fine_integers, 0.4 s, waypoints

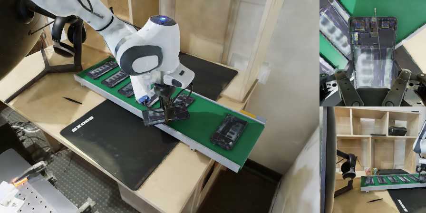R 572 -143 96, 5 1 -100, -66 -75 -4, 76. Camera 102 -468 646, 60 44 -67, 59 -81 -1
57166,-14293,9608,-29096,10979,-627,7574

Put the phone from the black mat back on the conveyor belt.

66260,-23296,7788,-31369,1513,-6,3559
